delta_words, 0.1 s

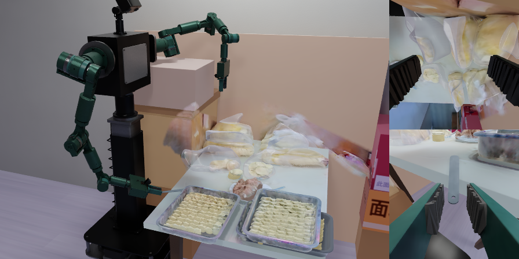R -189 957 1667, 91 36 20, 21 0 -98, 26. L 174 514 2163, -1 100 -1, 31 1 95, 80. Camera 967, 0 34 94, 100 0 0

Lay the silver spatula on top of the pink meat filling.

R right 1 tipaway 0 close 8 L tipaway 0
